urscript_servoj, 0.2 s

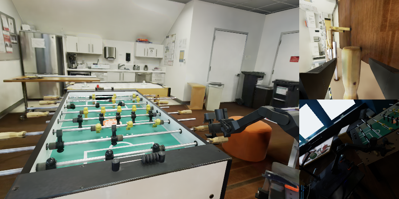R joints -33 140 95 19 7 89, 540 -368 72, 69 -58 -43, -37 23 -90, 66. Camera 254 598 478, 59 -77 -24, -78 -62 6
servoj([-0.5696, 2.4352, 1.6589, 0.3239, 0.1174, 1.5617])
rq_move(60)

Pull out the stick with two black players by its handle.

servoj([-0.5695, 2.4343, 1.6601, 0.3233, 0.1155, 1.5634])
